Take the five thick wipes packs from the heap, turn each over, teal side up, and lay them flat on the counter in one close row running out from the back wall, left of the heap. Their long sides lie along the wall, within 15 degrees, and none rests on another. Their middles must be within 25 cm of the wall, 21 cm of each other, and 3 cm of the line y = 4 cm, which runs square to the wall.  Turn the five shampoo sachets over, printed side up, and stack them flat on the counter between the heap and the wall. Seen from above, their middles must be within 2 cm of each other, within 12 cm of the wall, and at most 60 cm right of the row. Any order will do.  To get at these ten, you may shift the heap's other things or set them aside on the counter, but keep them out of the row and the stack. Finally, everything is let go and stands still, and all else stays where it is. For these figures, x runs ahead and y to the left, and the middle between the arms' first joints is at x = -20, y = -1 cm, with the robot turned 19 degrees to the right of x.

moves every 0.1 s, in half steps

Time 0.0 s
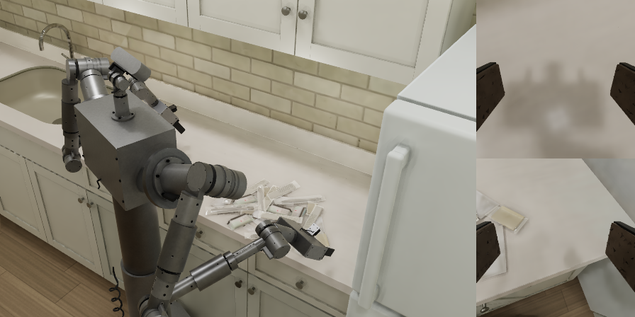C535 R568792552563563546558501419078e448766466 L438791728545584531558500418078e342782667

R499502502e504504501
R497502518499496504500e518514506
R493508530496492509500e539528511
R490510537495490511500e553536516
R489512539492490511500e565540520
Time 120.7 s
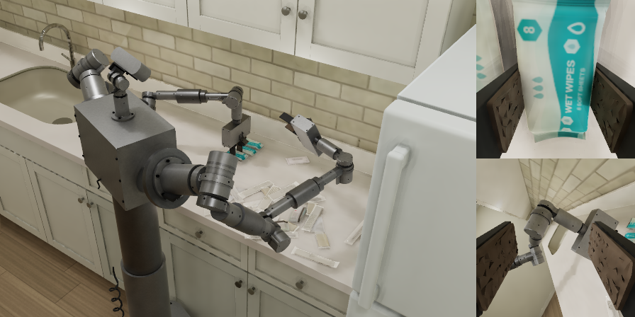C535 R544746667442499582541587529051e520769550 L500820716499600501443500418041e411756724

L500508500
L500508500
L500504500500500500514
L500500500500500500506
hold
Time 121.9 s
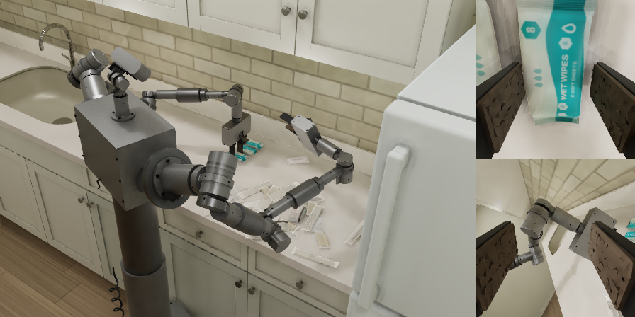C535 R544746667442499582541587529051e520769550 L500816715499600501442500418047e412755724

L502442501
L502464501
L502490501
hold
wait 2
R491510496495496496500e504500498
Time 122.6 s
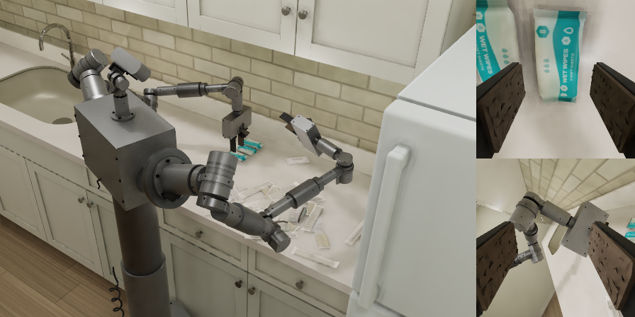C535 R544747667442500581541587529051e521769550 L501809715500600501442501418047e413753726

R470540491480490483500e512498494
R449580478463482466500e524498488
R447618457446478451500e534496480
R466648428431480442500e543494474
R500660401422488434500e547494470
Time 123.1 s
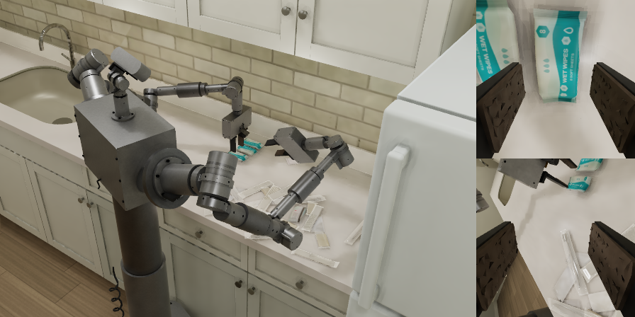C535 R533775655441557557569572499051e528768545 L501809715500600501442501418047e413753726

R539654378420496430500e549492466
R570632363424502430500e549490466
R589598364432508434500e545488468
R589562377445512440500e540488472
R575532404460512453500e531490478
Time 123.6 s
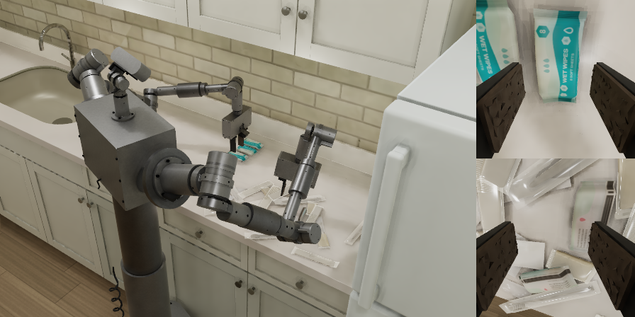C535 R551802622490599507594511467051e539766538 L501809715500600501442501418047e413753726

R547514442476508472500e519494487
R518504478491504489500e508496496
R505502496
hold
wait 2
R503524502e495506494
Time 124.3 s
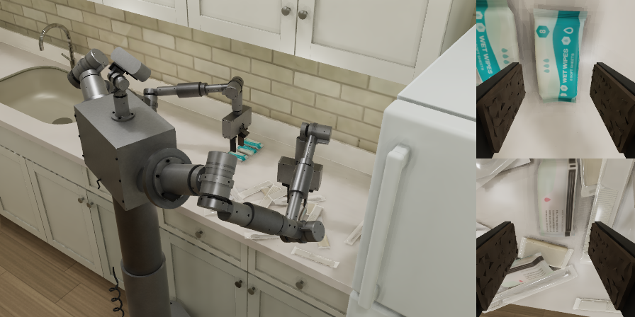C535 R555804617499600500593501464051e541765536 L501809715500600501442501418047e413753726

R510574507e486516485
R511584505e485518484
R503546500e491510491
R500510500
R500500500
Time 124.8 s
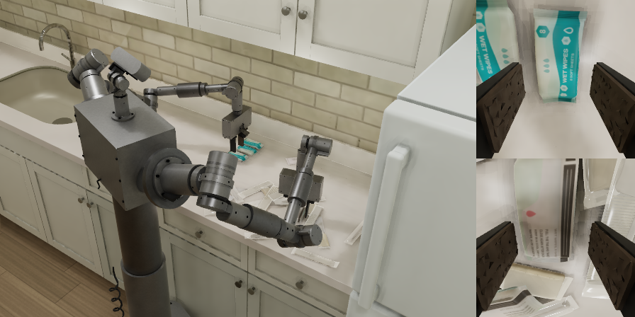C535 R557816617500600499593500464051e539768534 L501809715500600501442501418047e413753726

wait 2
R496502502
R493502503
R493504503
R496506502
R499508502
R500504500
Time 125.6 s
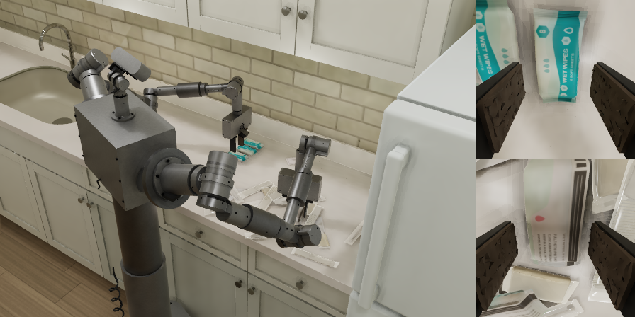C535 R556817619500600500593500464051e538768534 L501809715500600501442501418047e413753726

R501504498
R501508498
R500510500
R500506500
R500506500
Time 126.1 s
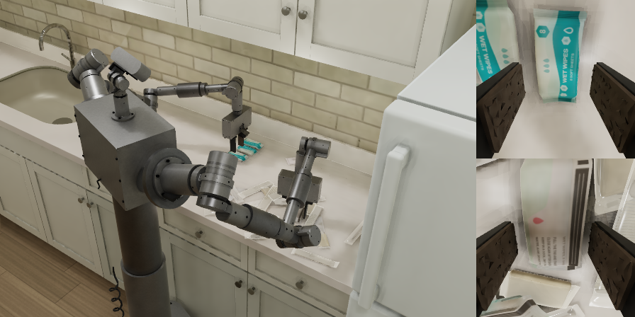C535 R556818618500600500593500464051e538768534 L501809715500600501442501418047e413753726

R498508499
R498508499
R500506500
R501502498500500500495
R501500498500500500495
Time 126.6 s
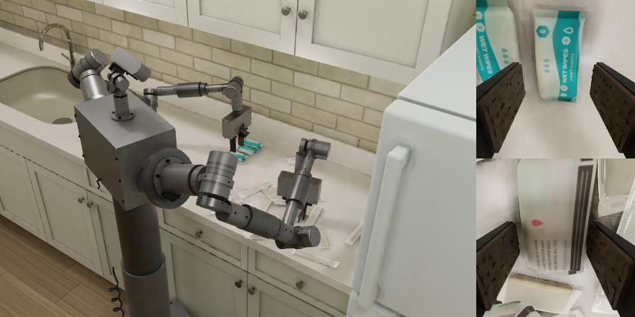C535 R556820618499600500593500464048e538769534 L501809715500600501442501418047e413753726

R500500500500500500493
R500500500500500500493
R500500500500500500493
R500500500500500500493
R500500500500500500493
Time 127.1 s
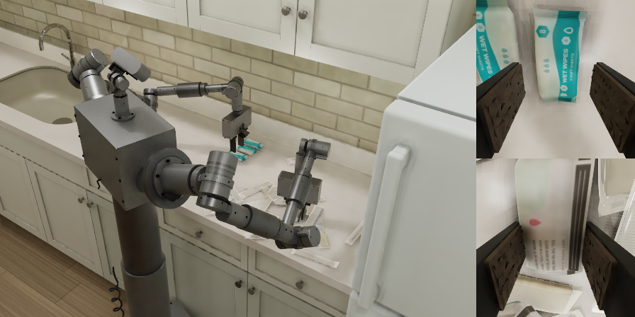C535 R556820618499600500593500464037e538769534 L501809715500600501442501418047e413753726

R500500500500500500493
R500500500500500500493
R500500500500500500495
R500500500500500500495
R500500500500500500506
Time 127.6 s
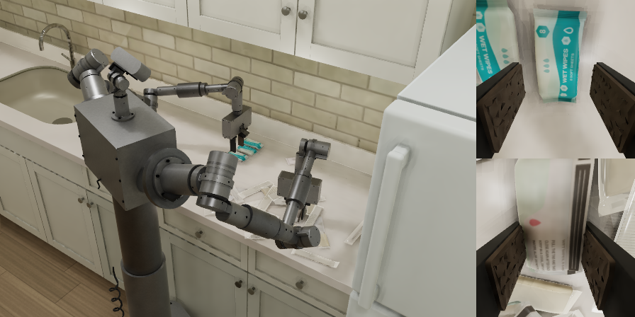C535 R556820618499600500593500464036e538769534 L501809715500600501442501418047e413753726

hold
hold
hold
R500488500 L500500500500500500516
R500476500 L500500500500500500516
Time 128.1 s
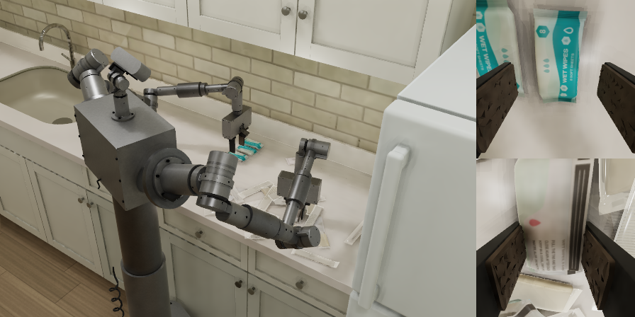C535 R555819618499600499593500464036e538768534 L501809715500600501442501418060e413753726

R500484500 L500500500500500500505
R500482500
R500476500
R502470501
R500470500
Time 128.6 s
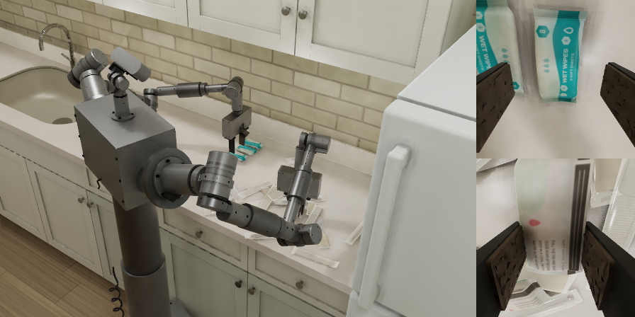C535 R555813618500600499593500464036e539767535 L501809715500600501442501418063e413753726

R497474510506500505500 L506490495492498497500
R495480521513500509500 L514482488484494495500
R492474531521500515500 L523470485475490494500
R489466539526500522500 L530462480469488492500
R488464543528502523500 L532458476465488490500
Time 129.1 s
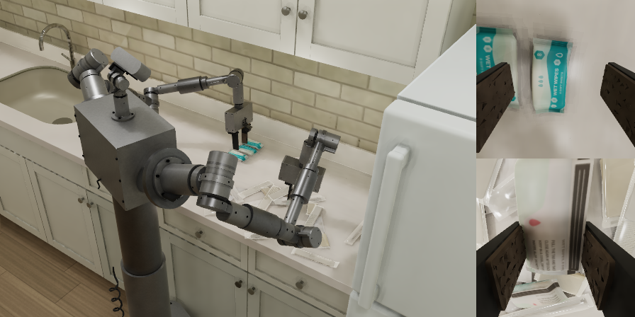C535 R553805626487598516592518466036e539767535 L505803712505598481449486415063e414752726

R488464543528502520500 L531460478465488490500
R487464542528502520500 L531460478467488491500
R486462544526502522500 L531458478467488491500
R487462542526500522500 L530458475465488490500
R487464542526500522500 L530460475465488490500
